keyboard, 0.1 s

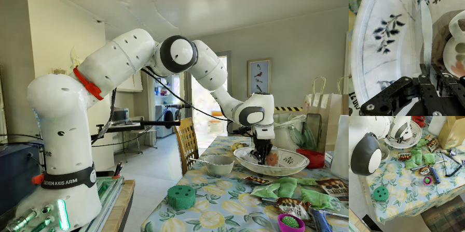R 410 304 793, 14 96 23, 87 -23 44, 8. Camera 355, 0 8 100, 100 4 0

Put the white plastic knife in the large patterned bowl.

> f1 x8
